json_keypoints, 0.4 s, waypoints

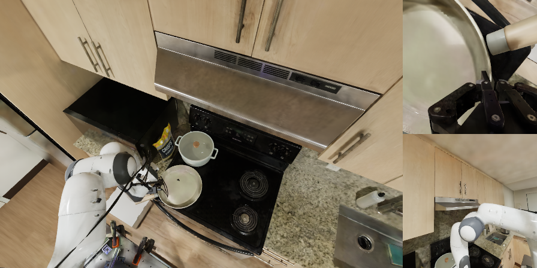R 452 229 33, 13 -22 -97, -46 85 -26, 7. Camera 189 -227 1279, 50 27 -82, 47 -88 0
{"arm": {"points": [436.7, 255.8, 148.9, 458.3, 217.3, 36.5, 445.6, 240.6, 29.4]}}

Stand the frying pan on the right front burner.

{"arm": {"points": [419.6, 259.9, 179.9, 442.9, 217.1, 69.8, 433.3, 234.3, 63.0]}}
